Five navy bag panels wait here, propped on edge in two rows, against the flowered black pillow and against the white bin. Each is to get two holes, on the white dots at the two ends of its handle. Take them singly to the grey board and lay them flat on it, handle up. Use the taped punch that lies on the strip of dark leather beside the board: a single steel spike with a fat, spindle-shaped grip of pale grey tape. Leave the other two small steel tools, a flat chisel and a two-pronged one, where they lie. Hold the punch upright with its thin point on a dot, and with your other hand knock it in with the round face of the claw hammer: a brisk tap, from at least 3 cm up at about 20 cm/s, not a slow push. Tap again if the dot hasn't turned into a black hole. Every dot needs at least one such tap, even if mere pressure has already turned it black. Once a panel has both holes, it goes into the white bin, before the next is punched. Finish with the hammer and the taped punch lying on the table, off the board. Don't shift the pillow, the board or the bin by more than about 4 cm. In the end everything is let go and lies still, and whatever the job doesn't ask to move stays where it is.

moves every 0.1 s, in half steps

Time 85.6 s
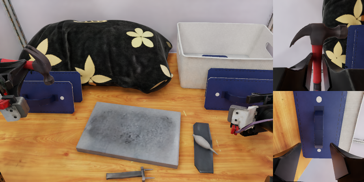C541 R587619367471539588503409541065 L426579368569501572501600498022

R503492538505504495500
R512482541509506494500
R510480543509506494500
R510482543509506494500
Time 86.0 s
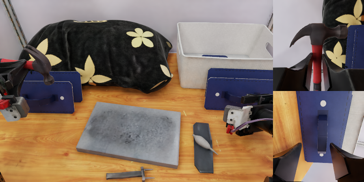C541 R586622370471541587502410543065 L426579368569501572501600498022

R512480541509506494500
R511480539509506496500
R511484537509506496500
R510482533509506496500
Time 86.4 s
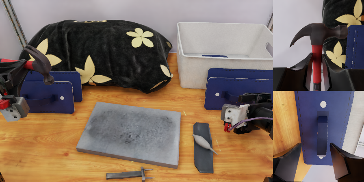C541 R585623372472541587502410543065 L426579368569501572501600498022

R509480529509504496500
R511476526509504496500
R511476524510504498500
R511478524508504499500
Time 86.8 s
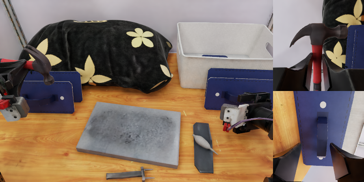C541 R585623373472540587502409542065 L426579368569501572501600498022

R510480522508504499500
R508482519506504499500
R504488511
R503496506
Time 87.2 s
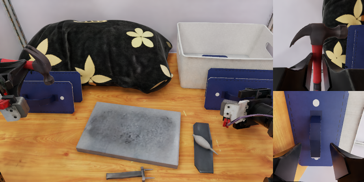C541 R586620375474538589502408539065 L426579368569501572501600498022

hold
hold
hold
hold
hold
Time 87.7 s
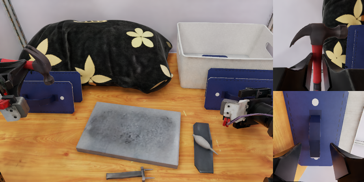C541 R587620376474538589502408539065 L426579368569501572501600498022

R500500498500500500460
R500500498500500500460
R500500498500498500460
R500500498500500500472
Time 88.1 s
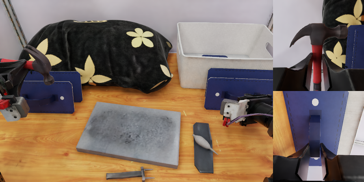C541 R587620376474538589502408539021 L426579368569501572501600498022

R498500498500498500477
R496500501500498500481
R498500498500498500481
R498500500500498500481
R499494492
R497486484498498498490
